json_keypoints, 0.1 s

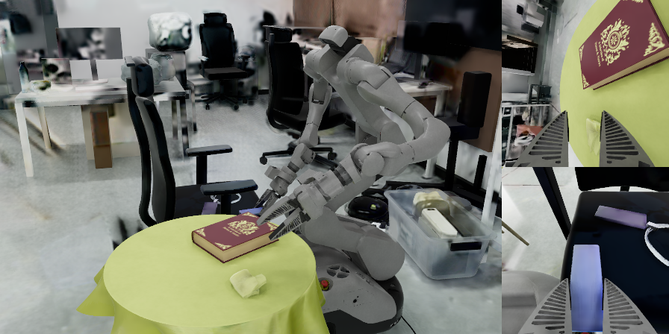R 230 -249 -224, 64 -1 -77, -2 -100 0, 58. L 510 552 115, 82 -12 -56, -57 -8 -82, 58. Camera 970 1691 748, -32 -88 -34, -94 34 0
{"right": {"points": [152.4, -246.9, -132.0, 230.5, -209.8, -223.8, 228.6, -287.5, -223.9]}, "left": {"points": [412.1, 566.5, 182.9, 487.8, 548.4, 83.6, 532.6, 554.9, 147.3]}}

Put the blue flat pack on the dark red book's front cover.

{"right": {"points": [154.3, -248.0, -117.3, 232.2, -218.2, -209.3, 230.8, -281.6, -209.2]}, "left": {"points": [412.1, 566.3, 183.0, 487.4, 548.2, 83.1, 533.1, 554.9, 148.0]}}
